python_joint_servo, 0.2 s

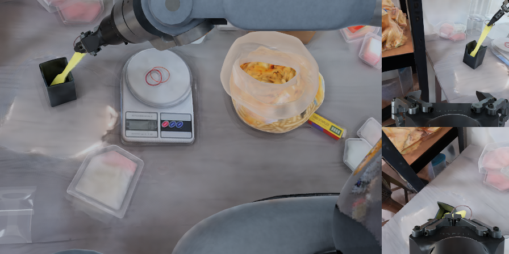R joints -143 -83 103 90 137 -27 36, 479 222 153, 27 47 -84, 68 -71 -18, 2. L joints 97 -70 -88 -114 -10 29 71, 300 446 108, 75 -32 -58, -38 -93 2, 103. Camera 6 195 853, 40 -22 -89, -8 -98 20
right.servo_j([-2.488, -1.450, 1.789, 1.570, 2.395, -0.471, 0.622])
right.gripper.move(0.002)
left.servo_j([1.687, -1.218, -1.534, -1.986, -0.167, 0.504, 1.244])
left.gripper.move(0.103)

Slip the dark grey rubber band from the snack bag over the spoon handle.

right.servo_j([-2.524, -1.480, 1.771, 1.545, 2.373, -0.446, 0.617])
right.gripper.move(0.000)
